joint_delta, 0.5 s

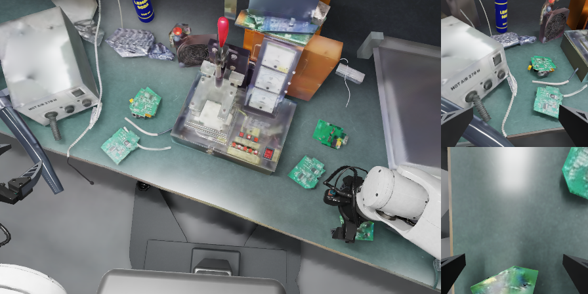R joints -23 -2 -21 -122 16 40 40, 206 -312 61, -5 8 -100, 97 -23 -7, 89. L joints 122 -80 -154 -121 1 28 -82, 257 419 224, 77 -29 -57, -36 -93 -2, 90. Camera 112 -17 884, 29 2 -96, 7 -100 0

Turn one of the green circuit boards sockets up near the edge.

R497512497478423553540500
